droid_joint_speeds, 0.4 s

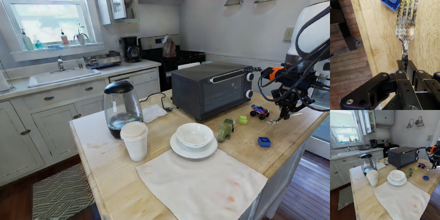R joints -20 3 -3 -145 0 148 83, 423 -174 89, -1 0 -100, 96 -27 -1, 11. Camera 289 477 404, 71 -53 -46, -63 -78 -6

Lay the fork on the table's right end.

[-0.12, 0.24, -0.12, 0.16, 0.09, 0.08, -0.12, 1.00]
